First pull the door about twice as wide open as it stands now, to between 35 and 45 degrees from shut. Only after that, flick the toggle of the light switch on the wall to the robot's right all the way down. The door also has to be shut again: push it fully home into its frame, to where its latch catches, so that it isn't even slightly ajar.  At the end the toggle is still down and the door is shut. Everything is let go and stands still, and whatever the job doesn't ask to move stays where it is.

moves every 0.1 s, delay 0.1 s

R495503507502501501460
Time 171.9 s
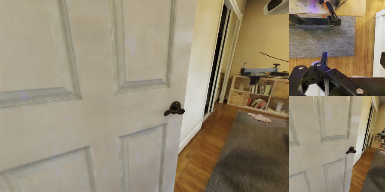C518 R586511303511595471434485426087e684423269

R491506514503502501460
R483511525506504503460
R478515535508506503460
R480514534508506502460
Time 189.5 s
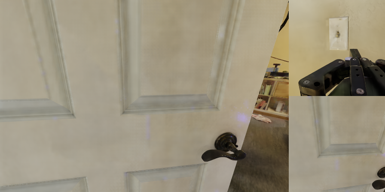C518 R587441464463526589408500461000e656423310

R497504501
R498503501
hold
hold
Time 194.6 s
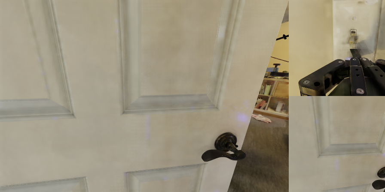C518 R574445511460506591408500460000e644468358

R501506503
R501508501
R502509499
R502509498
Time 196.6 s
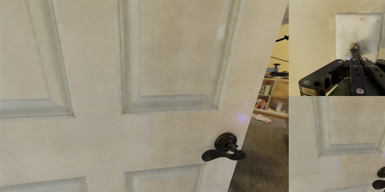C518 R575451511460505591408500460000e644469358

R499503501
R500503501
R500503502
R500503502
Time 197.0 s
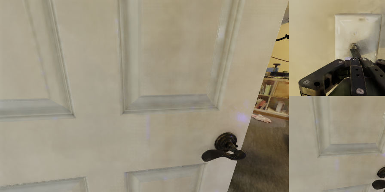C518 R575451511460506591408500460000e644467357

R500503502
R500503502
R500503502
R500503502
R500503502
R503501494
R506500486
R511500472498501499500
R515497460495502499500
R515488459496501499500
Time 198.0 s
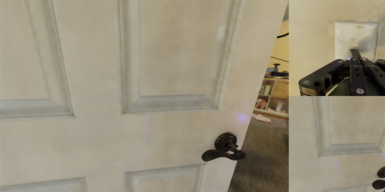C518 R576455509461508592408501461000e643462354

R516484451492503499500
R514486445489503498500
R510491440487503497500
R506495436486504496500
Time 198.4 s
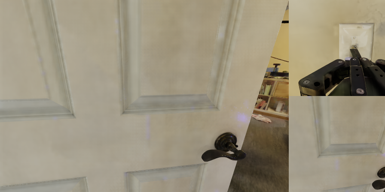C518 R582454499465516592406500465000e642447342

R504497434485503495500
R504498433485503495500
R501495447489501496500
R500495448491500495500
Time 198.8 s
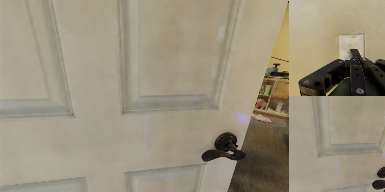C518 R586457483472534590404497471000e646433326

R498496449491499494500
R498498446491499494500
R495492456494498494500
R496491456495497494500
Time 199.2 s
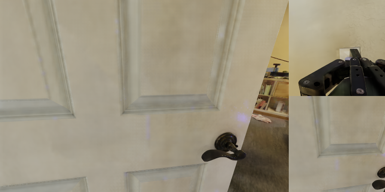C518 R588462471475545586403496474000e650426316

R496493456495497494500
R497496453494497494500
R495491462496497496500
R495491461496496496500
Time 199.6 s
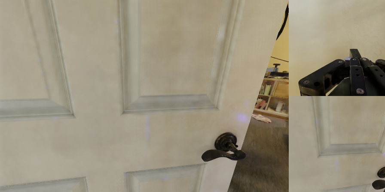C518 R590468458478555581403498475000e656422307

R495491461495496496500
R496494457494496496500
R494489466497496497500
R494489465497495497500
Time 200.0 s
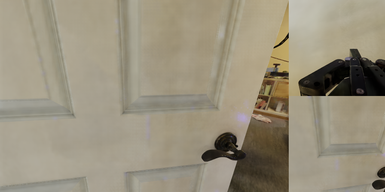C518 R591473448480562575403498475000e659420300

R496490464496495497500
R496492460495495497500
R494487469497496497500
R494486468497496497500
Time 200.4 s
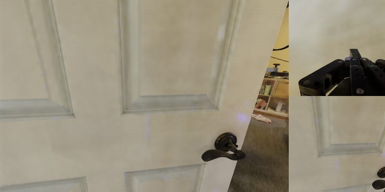C518 R593478436481570569403499474000e664419293

R495487466497496497500
R495490463496496498500
R494485471498496499500
R495485470498496499500
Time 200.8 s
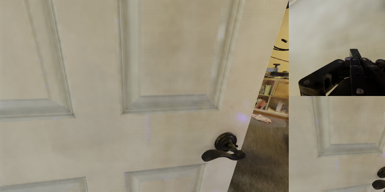C518 R594484425483576562404499474000e668419287

R495486469497495498500
R495488465496495498500
R494484473498495498500
R493483472499495499500
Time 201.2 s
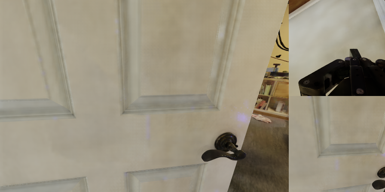C518 R596489412484583554404500473000e673420281

R494484470499495499500
R493486466498495499500
R493482475500495499500
R492481474500495499500
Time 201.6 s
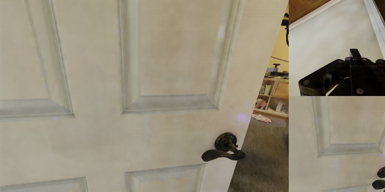C518 R597494400486587547404500471000e678421276

R493482472500495500500
R492484467499495500500
R491480475501495500500
R491480474501494500500
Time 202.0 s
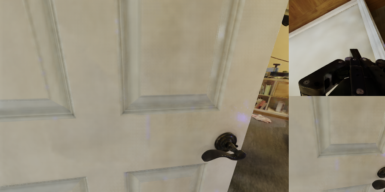C518 R598498390487590542405501469000e681422272

R491480472501494500500
R491482467500494501500
R490479476502495501500
R490478474502494501500
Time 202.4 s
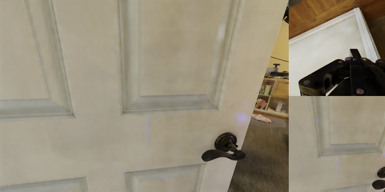C518 R598502379488592537406501466000e686424268

R490479472502494501500
R489481467502494501500
R488478476503494502500
R488478475503494503500
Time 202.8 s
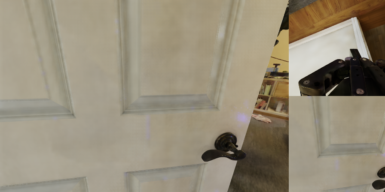C518 R599506366489594532408502462000e692427264

R488478472503494503500
R488480467502494502500
R488477475503495502500
R487477474504495503500
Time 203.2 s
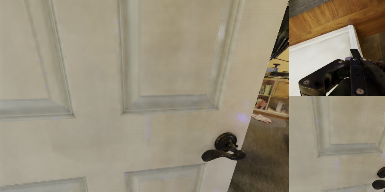C518 R599509354489596527410502457000e698430261

R487477472503495503500
R486479466503495503500
R486477475503496503500
R485477473503497504500
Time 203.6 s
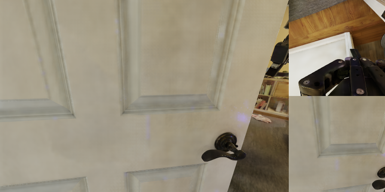C518 R599512344490596524412502453000e703434259

R485478471503497504500
R484480465502496504500
R484478474503497504500
R480478473504498505500
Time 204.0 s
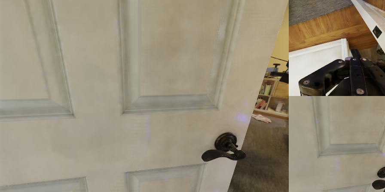C518 R599515333490597520414502450000e708437258

R476479472505499506500
R472482466505500507500
R474479475505500507500
R465480479506502510500
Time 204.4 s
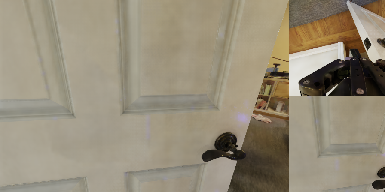C518 R597519321490598519414501449000e712440258

R455480482508505513500
R450480484509506514500
R442481490510508515500
R435481495511510517500
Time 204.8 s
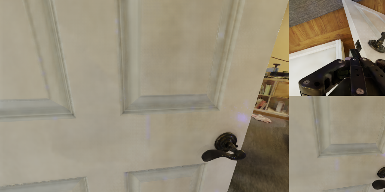C518 R592521316486596523411498454000e713441258

R436480498510509516500
R438480501509509515500
R441479503509508514500
R443477504508507513500
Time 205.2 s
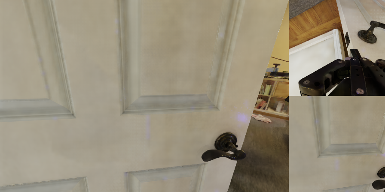C518 R583523315479592533407491463000e707437256

R446476503508505512500
R451474501506503510500
R452472499506501509500
R453471498506500508500
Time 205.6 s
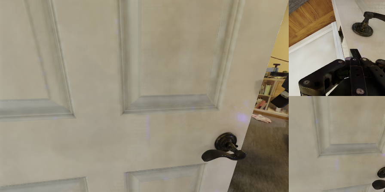C518 R577525317476589538405487471000e700434253

R454471498506500508500
R454472498506500508500
R454472498506500508500
R454472497506499509500
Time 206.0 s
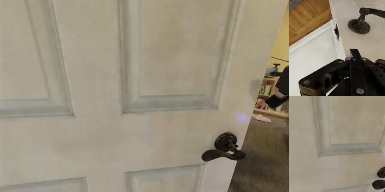C518 R574525317475588541404485475000e696433252

R456472496505498508500
R459472495504497507500
R462472495504496506500
R463471494504496506500e485495497
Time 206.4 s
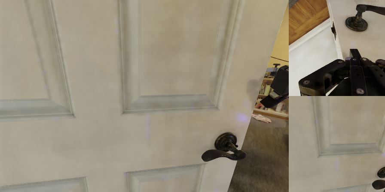C518 R572526318474587543404483476000e694433251

R463471494504496506500
R463471494504496506500
R467473494503497505500
R473478495501497504500
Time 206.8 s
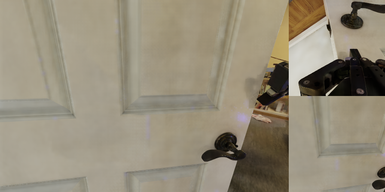C518 R569523317472585545405482475000e692432250

R481483496501498503500
R489490498
R496495499
hold
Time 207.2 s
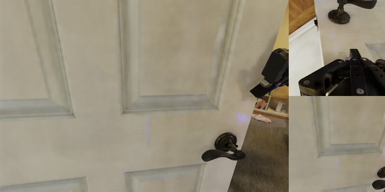C518 R562518316469584544406480472000e690431251

R502500500
R503500500
R503500500
R503500500
R503500500
R503500500
R503500500
R503500500
R503500500
hold
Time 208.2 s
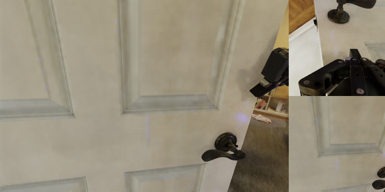C518 R563518316469584545406480473000e690431251

hold
hold
hold
hold
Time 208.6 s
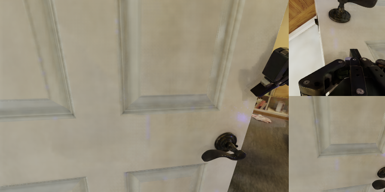C518 R563518316469583545406480473000e690432250

R499501499
R498501504
R498501510
R497501516
R497501521499499500500
R496502526499498499500
R495502529499497498500
R493503537500495498500
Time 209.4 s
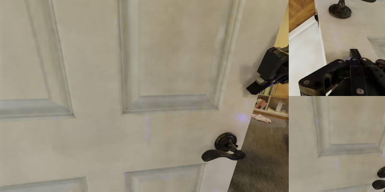C518 R563518321468583546406479473000e689431251

R490503544500493498500
R500500500500500500500
R500500500500500500500
R502501486
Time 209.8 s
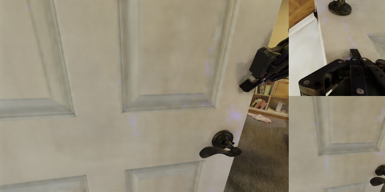C518 R562518324466582546407478471000e687430252

R502501487
R504500491
R505500497
R505500499
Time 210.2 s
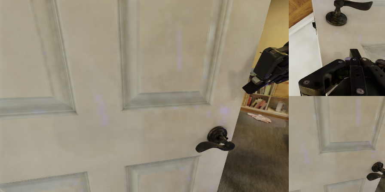C518 R562518321466582546407478470000e688430251

R504500500
R504500500
R503500499
hold
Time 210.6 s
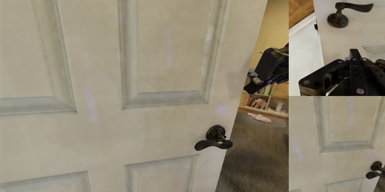C518 R563518321467582546407478471000e689431251

hold
hold
hold
hold
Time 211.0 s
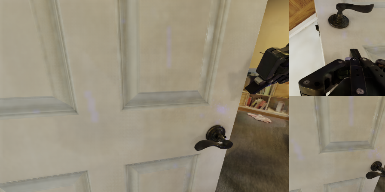C518 R563518321467582546406478472000e689431251

hold
R498501506500499498500
R497502513500498497500
R497503517499497496500
R496503522499497495500
R495503523499497496500
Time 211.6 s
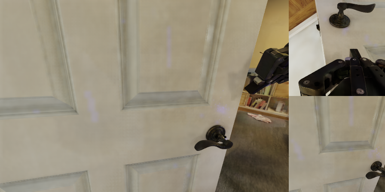C518 R563518322468583546406479472000e689431251

R494503522500498497500
R493502521500498498500
R493501520501497498500
R492501521501497499500
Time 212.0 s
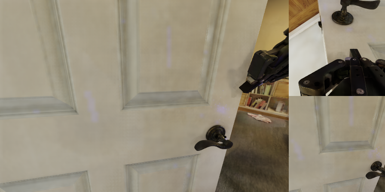C518 R563519326470584545406482472000e685429253

R492501521501497499500
R491501525501496500500
R490501528501495500500
R488501533501495500500
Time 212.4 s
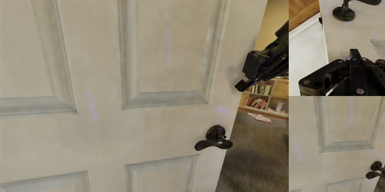C518 R563518329470584544406482471000e683428254

R487502537501494499500
R485502544502493499500
R483502553502493499500
R480502558502492500500
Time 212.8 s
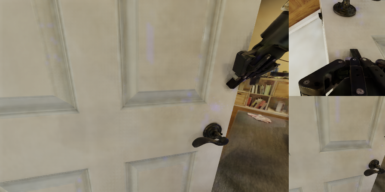C518 R561518336469584544407483467000e678425258

R478503561502492500500
R478503556502492500500
R477504556502492499500
R476505555501491499500
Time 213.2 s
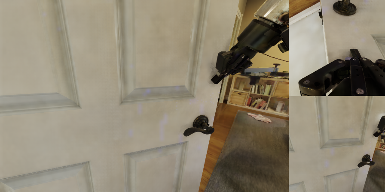C518 R557518350467584544409484462000e670422266

R476505556501491499500
R480506546501492499500
R479507547502493499500
R477507549503492500500
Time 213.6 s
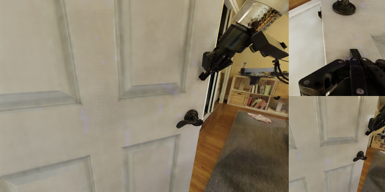C518 R552517362466584542411485456000e662420277

R476506553503492500500
R480507546502493500500
R479508548502493499500
R477508550503493499500
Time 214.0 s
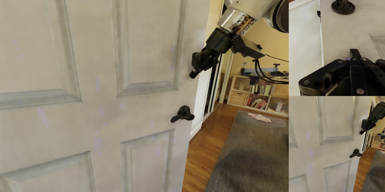C518 R546517374464584541414486451000e656420287

R474507554503492499500
R479508547503493499500
R477508549503494499500
R475509550503494499500
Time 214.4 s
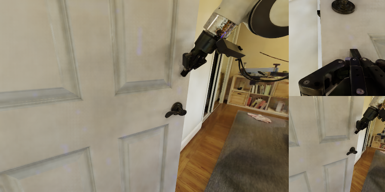C518 R540517384462583540417488446000e650421296

R473509553504493498500
R479510546503494498500
R478510548504494497500
R477511550504494497500
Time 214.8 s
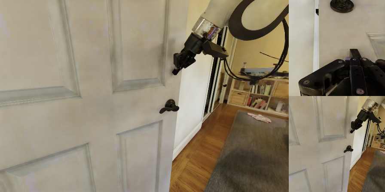C518 R534517393460583540419489442000e645423303

R475510553504494496500
R480511546503495496500
R477511548504495496500
R475512549504495496500
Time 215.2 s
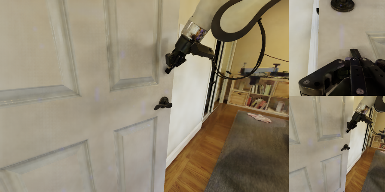C518 R527516403460582540421491439000e640427312

R473512552504494496500
R479513545504495496500
R476513546504495497500
R474514546504495496500
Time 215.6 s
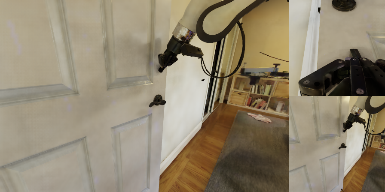C518 R519516412460582540424494435000e635433319

R474514544504495496500
R474514542504495496500
R476514538504495496500
R480515535504495496500
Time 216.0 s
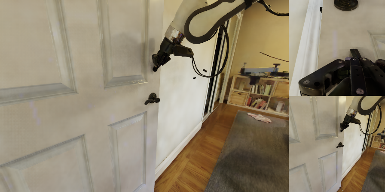C518 R512516421460582540426497433000e630439326

R484515530503496497500
R488515527503497497500
R491515524503497497500
R493515522503497497500
